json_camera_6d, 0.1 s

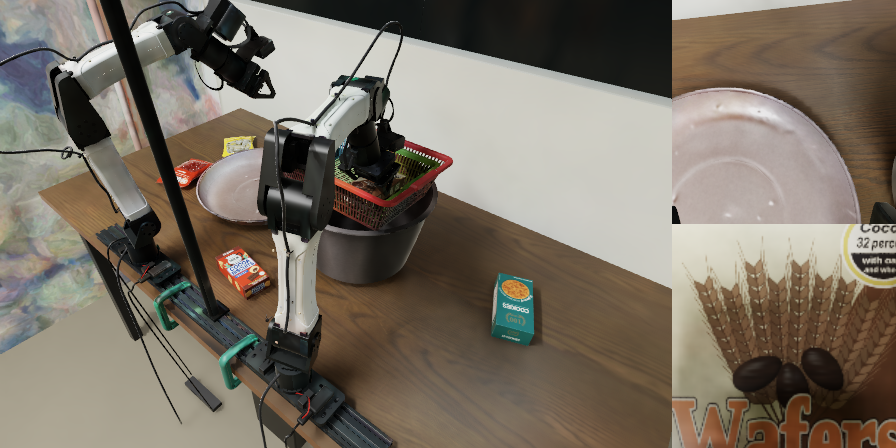R 81 -86 923, 21 56 80, 77 41 -49, 70. L -174 -320 1009, 51 21 83, 69 47 -55, 59. Camera 759, 1 -77 -64
{"right": {"position": [0.081, -0.086, 0.923], "rotation": [0.608, -0.714, 0.347, 0.767, 0.415, -0.490], "gripper": 0.070}, "left": {"position": [-0.174, -0.320, 1.009], "rotation": [0.508, -0.856, -0.095, 0.690, 0.471, -0.549], "gripper": 0.059}}

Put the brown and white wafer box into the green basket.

{"right": {"position": [0.081, -0.086, 0.923], "rotation": [0.608, -0.714, 0.346, 0.767, 0.415, -0.490], "gripper": 0.086}, "left": {"position": [-0.174, -0.320, 1.009], "rotation": [0.509, -0.856, -0.094, 0.690, 0.471, -0.549], "gripper": 0.060}}
